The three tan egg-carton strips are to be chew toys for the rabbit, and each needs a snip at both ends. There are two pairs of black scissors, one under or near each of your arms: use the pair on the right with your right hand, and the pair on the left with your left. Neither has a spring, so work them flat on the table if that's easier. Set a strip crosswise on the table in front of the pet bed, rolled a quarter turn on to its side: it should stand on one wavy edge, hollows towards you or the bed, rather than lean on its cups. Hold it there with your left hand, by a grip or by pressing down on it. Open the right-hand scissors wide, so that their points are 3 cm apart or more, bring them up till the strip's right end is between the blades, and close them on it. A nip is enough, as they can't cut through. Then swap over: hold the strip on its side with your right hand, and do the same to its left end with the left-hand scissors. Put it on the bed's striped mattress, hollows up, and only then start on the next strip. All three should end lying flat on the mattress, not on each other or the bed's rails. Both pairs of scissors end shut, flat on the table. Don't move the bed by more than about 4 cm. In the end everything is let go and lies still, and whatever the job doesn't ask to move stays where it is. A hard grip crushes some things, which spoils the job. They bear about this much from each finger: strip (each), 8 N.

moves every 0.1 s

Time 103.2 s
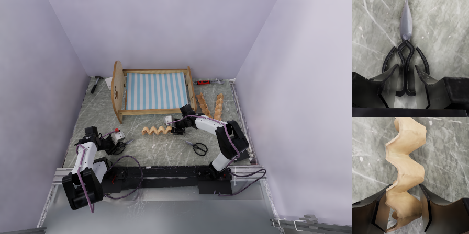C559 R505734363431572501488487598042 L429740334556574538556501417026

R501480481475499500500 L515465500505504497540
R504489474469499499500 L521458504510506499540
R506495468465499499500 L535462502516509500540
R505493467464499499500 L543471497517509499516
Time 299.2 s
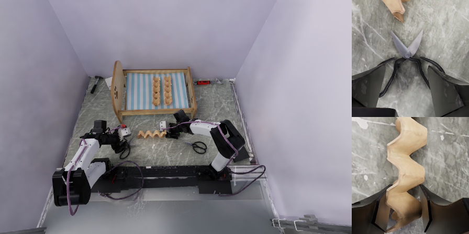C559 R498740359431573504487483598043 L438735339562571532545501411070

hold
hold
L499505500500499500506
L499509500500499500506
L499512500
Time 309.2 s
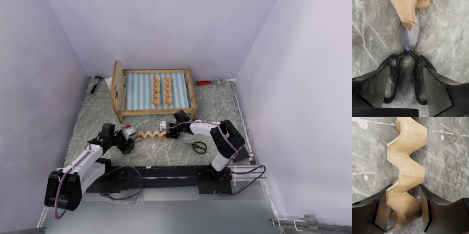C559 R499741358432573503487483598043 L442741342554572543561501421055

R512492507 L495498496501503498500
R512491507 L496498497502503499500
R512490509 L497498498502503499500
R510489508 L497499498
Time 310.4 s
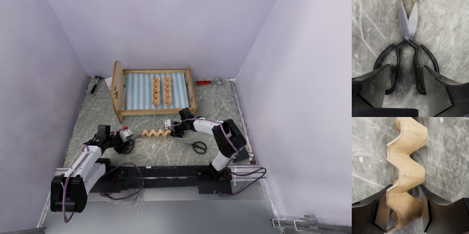C559 R505741361432573501486485598043 L440741339556572541558501419056

R501487507 L500499502
R500487507503501501500 L500499502
R499490507503501501500 L500499503
R499494504 L500499503
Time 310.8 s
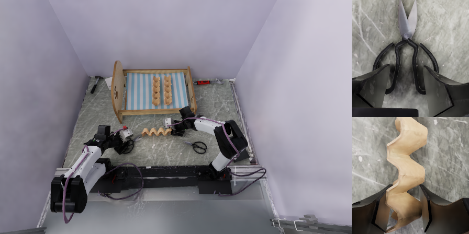C559 R505738362431572503486483598043 L439741339556572541558501419056

R500499503 L500500502
hold
hold
L500500502
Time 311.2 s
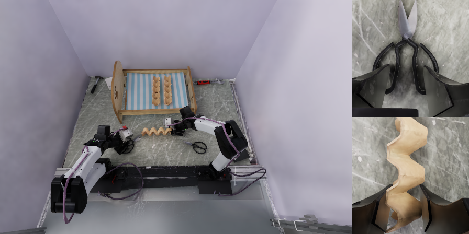C559 R505738362431572503486483598043 L439741339556571541558501419056

L500500502
L500500502501500500465
L500500502501500500465
L500500502500500500475
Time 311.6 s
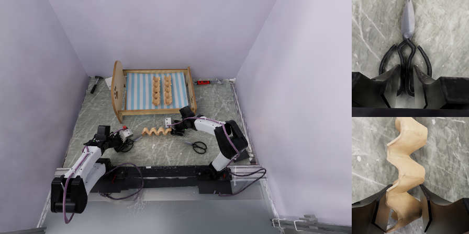C559 R506738362431573503486483598043 L440741339557571542558501419022

hold
hold
hold
hold
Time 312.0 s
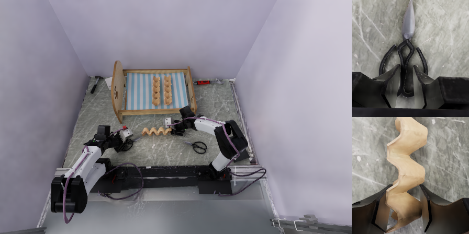C559 R506738362431573503486483598043 L440741339557571542558501419021

L499500501500500501486
L499500501500500501486
L499500501500500501491
hold
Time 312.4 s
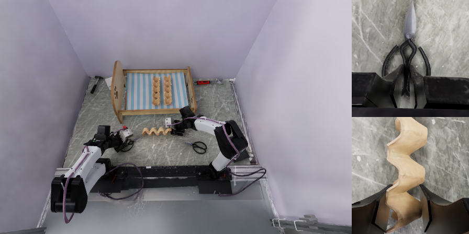C559 R506738362431573503486483598043 L440741339557571542558500419010

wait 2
L496496499
L493492497
L486492493500502501500
L482492489501504501500
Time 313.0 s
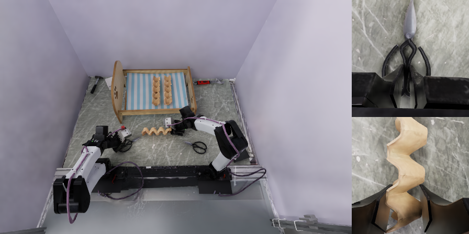C559 R505738363431573504487482598043 L437741338556571543560500420010

L479492487501506501500
L480492484501509500500
L487495486502510500500
L494498489502511499500
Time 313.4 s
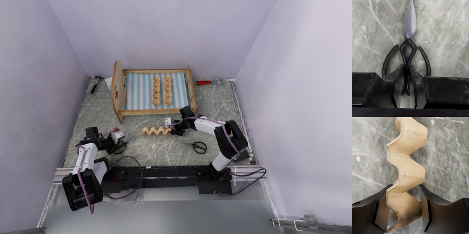C559 R505738363431573504487482598043 L429741336555572542561500421010

L500498492503510500500
L502498494501507500500
R500490498498500500500 L502498494500505501517
R500479497496500500500 L501499494499503501517
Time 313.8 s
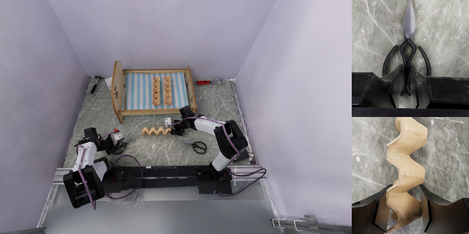C559 R505737363431573504487482598043 L429741335558570541556503417012

R501476491488499499500 L502486495498502500514
R503478483481499499500 L502474496497501500500
R504485473474498499500 L512464498501502500540
R506495465469498498500 L521454507509504501540
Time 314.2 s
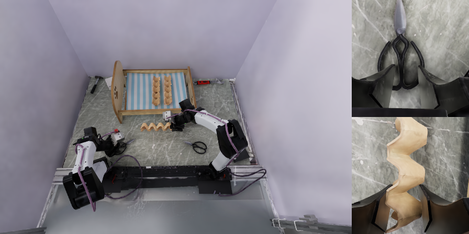C559 R504729365431572497487491599043 L430738331558574536554499416051

R506503465471498497500 L522459510512504500540
R506503465472498498500 L529463510514502498517
R505498468474499499500 L534468511514500497511
R503494470474499500500 L544467512517502498500
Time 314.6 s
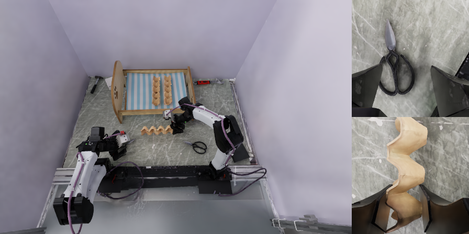C559 R505730360433572482486512598043 L439731330559572537544511411080

R502493471474499500500 L546466515520500497500
R502493470474499499500 L545467517519496495500
R503493469474499499500 L544467521519493494500
R503492470476499500500 L547462524522493492500
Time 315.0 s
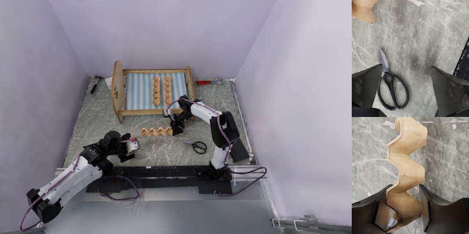C559 R505729356434569469486529595043 L451728328559571539531525408080

R504492472477499500500 L550459525523493490500
R503491474480499501500 L552457524523494489500
R502492478484499501500 L556454523526497487500
R502493480488499501500 L560449522528500485500
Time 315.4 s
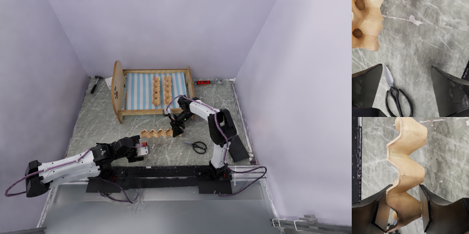C559 R506729354435565462487540591043 L460728329555569546525539411080

R501493483491499501500 L551449520523500482500
R501494486492499502500 L541451517517498481500
R500494487493499502500 L541451515518502481500
R500494487493499502500 L548452511522507483500
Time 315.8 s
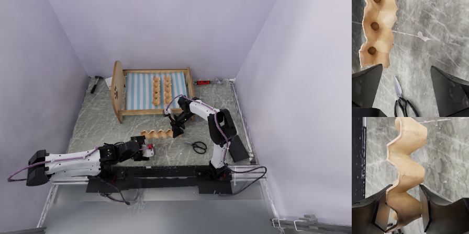C559 R506728352434564459486543589043 L468725332557561556523554419080

R500495489494499501500 L554456508525512485500
R500497492496499501500 L552462507527514488500
R500498495 L547465508527514488500
R500500498 L543464507526514487500
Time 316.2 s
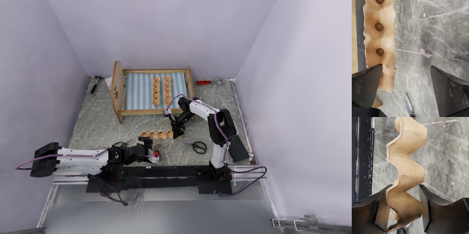C559 R506727350434561456485547587043 L477726333561553558508570429080

L539460505521511484500
L537459504519510484500
L535460502517510484500
L533463501516509485500
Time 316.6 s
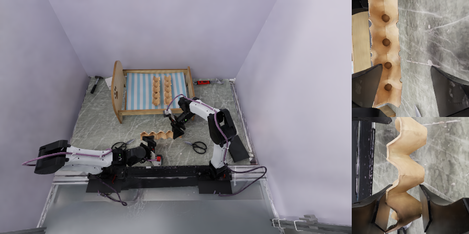C559 R506727349434561456485547587043 L482725335567545560500580439080

L531465500514509486500
L530465499514509485500
L530465499514509485500
L528466498512509485500
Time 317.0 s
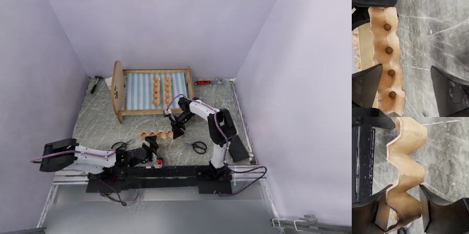C559 R506727349434561456485547587043 L485726336569541559495585448080

L526464497509507485500
L523462497506506483500
L522464496504505483500
L520467496502504484500
